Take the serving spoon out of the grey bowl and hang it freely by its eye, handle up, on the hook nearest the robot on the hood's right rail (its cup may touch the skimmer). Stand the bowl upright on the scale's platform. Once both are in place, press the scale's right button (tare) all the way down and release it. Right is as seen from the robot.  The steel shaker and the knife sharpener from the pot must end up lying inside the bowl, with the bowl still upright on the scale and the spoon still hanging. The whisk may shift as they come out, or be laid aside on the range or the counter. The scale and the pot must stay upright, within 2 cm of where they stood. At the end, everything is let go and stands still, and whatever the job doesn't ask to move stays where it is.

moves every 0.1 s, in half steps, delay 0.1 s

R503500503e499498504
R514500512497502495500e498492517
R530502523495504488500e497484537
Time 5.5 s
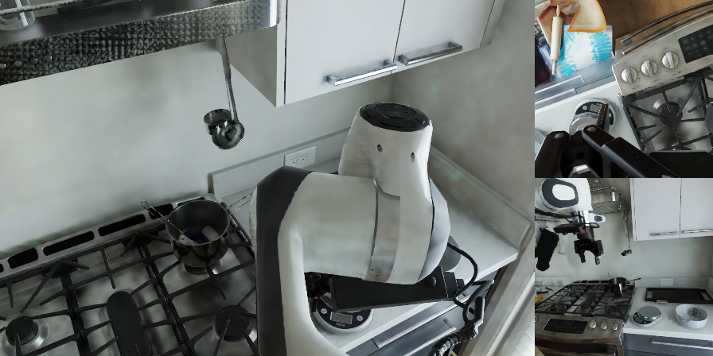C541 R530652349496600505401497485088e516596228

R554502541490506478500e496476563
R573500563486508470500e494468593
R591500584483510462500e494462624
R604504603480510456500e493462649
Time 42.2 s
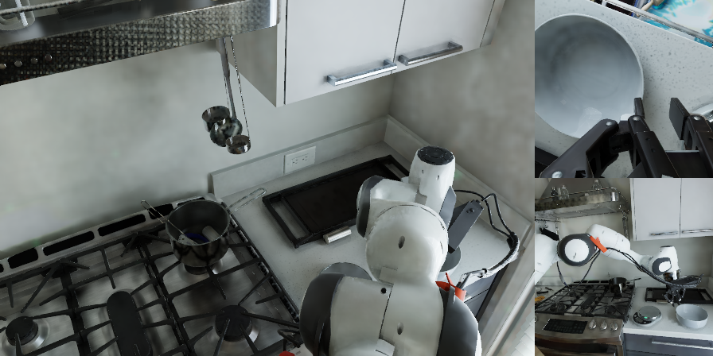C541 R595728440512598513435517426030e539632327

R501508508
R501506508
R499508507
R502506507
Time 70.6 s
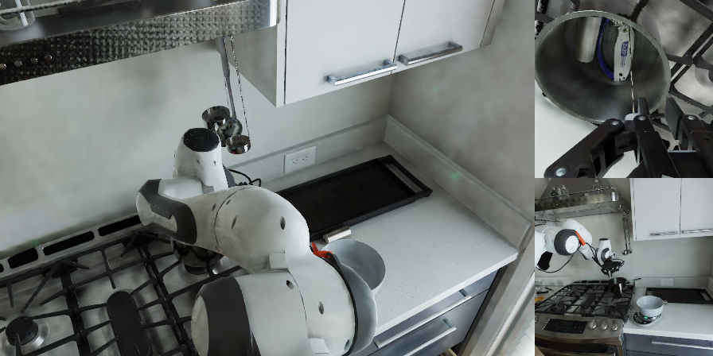C541 R448710449476593528445511417022e508621324

R471520533
R473520532
R476520527
R479520521
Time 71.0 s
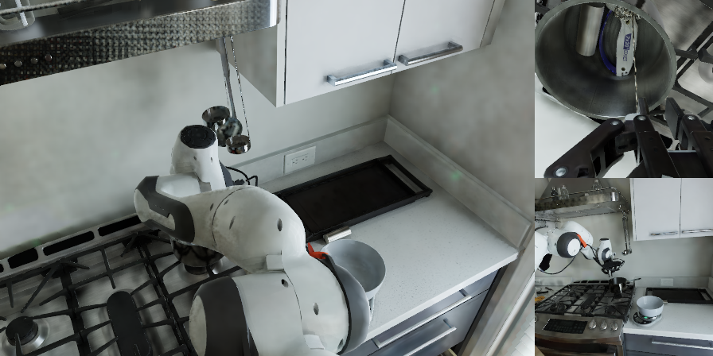C541 R447710452476593528445511417022e507623326

R483520517
R485518514
R487518512
R487518512
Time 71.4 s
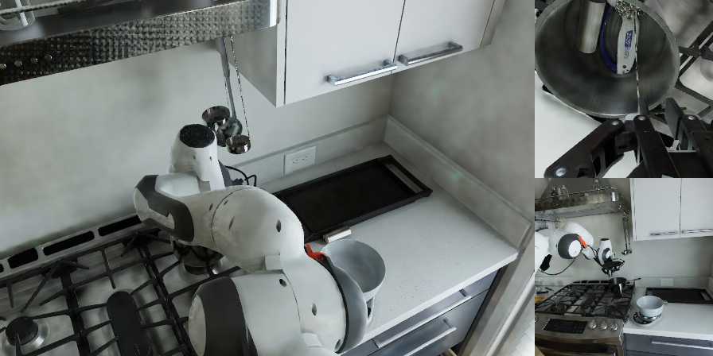C541 R446710453476593528445511417022e506625327

R487516510
R489512509
R495506506
R499500504
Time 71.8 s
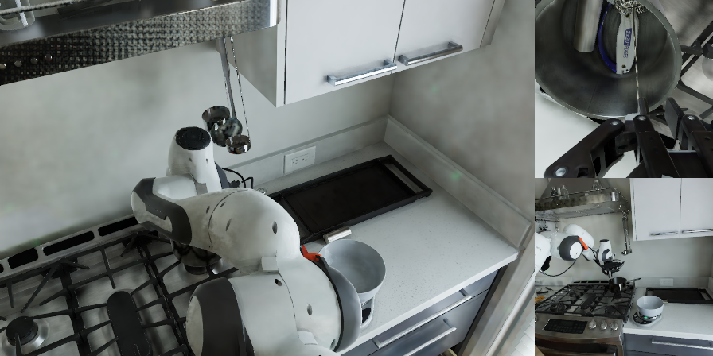C541 R444713454476593528444511418022e505627328

R502496501
R503496500
R501496498
R501498496
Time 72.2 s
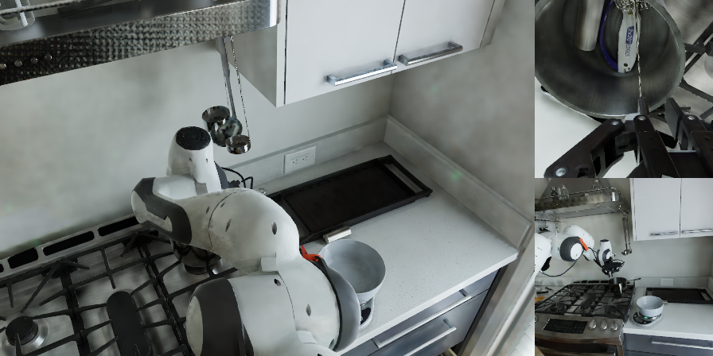C541 R444712454476593529444511418022e505627329

R501500496
R501500496
R501500496
R501500496
R501500496
R501500496
R501500496
R501500496
R501500496
R501500496
R501498496
R503498497
R501496498
R501496498
R503520508496492502500
R507544517492486503500
R504544517492486503500
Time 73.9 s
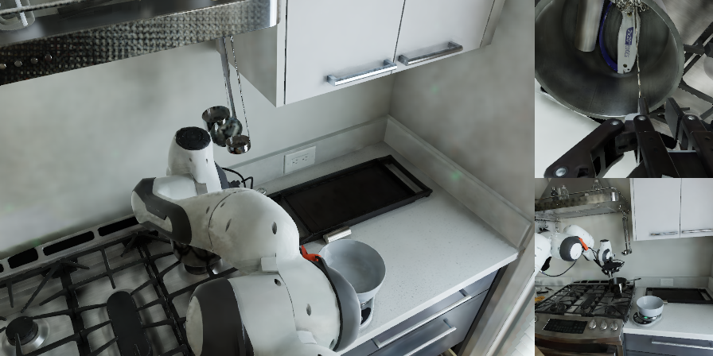C541 R445713454476593528445511417022e505628329

R498556527493486505500
R490556533493486508500
R484556534493486508500
R484548534493486508500
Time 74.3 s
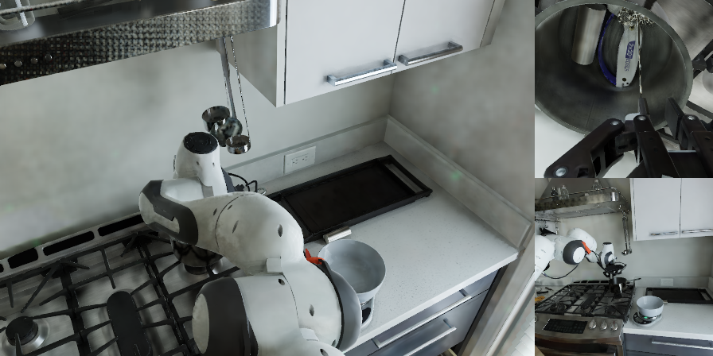C541 R446721455475594523449508414022e506632332

R484542531496490507500
R485534529498492506500
R483530525498494506500
R485528524499494504500
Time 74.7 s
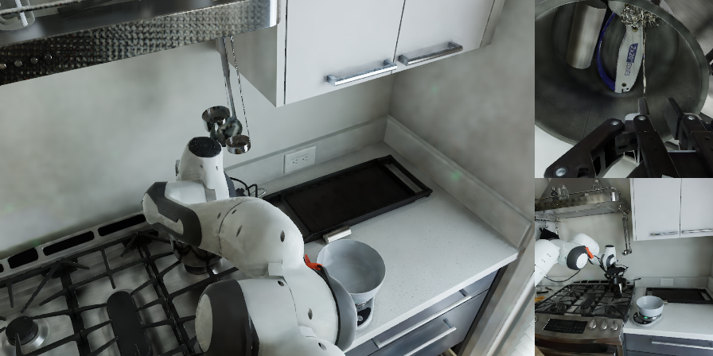C541 R446725457473594521451506413022e506638334

R485528521499494504500
R485528521497494503500
R485528521499494502500
R487524521499494502500
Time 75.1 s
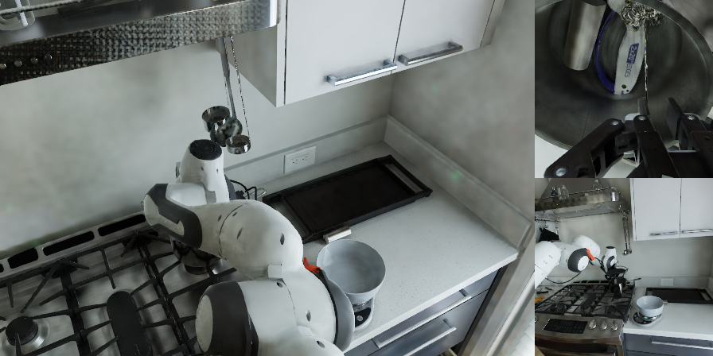C541 R445727457472594521451505413022e505640335

R489518519500494503500
R491514516
R494512516
R493512515
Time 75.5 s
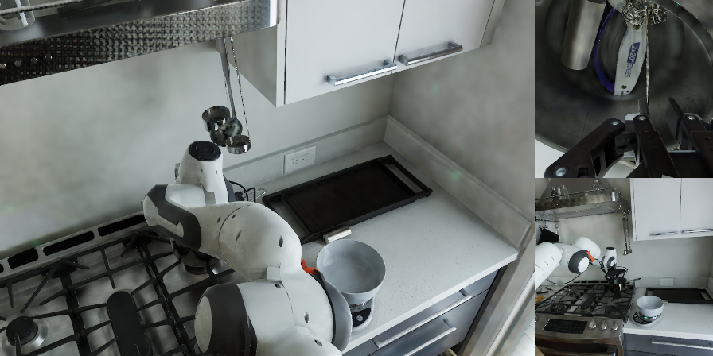C541 R444728458472594521452505413022e505642336

R493512515
R494508516
R497500519
R500488518
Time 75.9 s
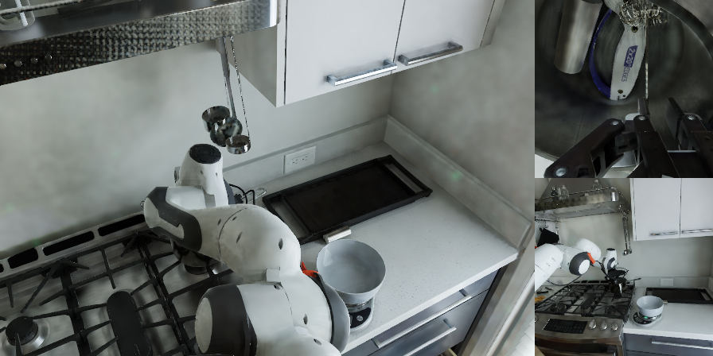C541 R443731458471594519454504411022e505644337

R501486514
R499488507
R499492502
R498496499
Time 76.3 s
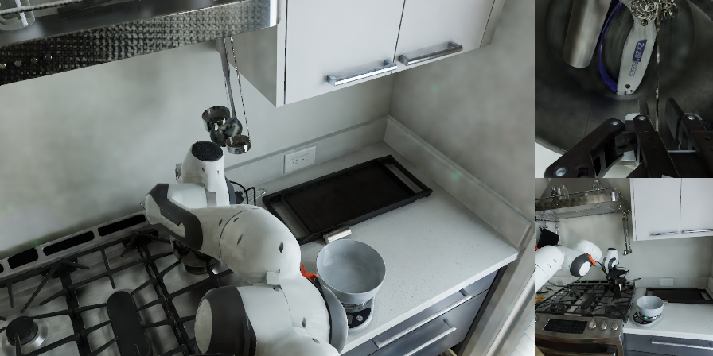C541 R443730460470593520454505411022e504646337

hold
R501500496
R503500497
R503500497
R503500497
R503500497
R503500497
R503500497
R503500497
R503500497
R503500497
R503500497
R503500497498500499478
R503500497498500499478
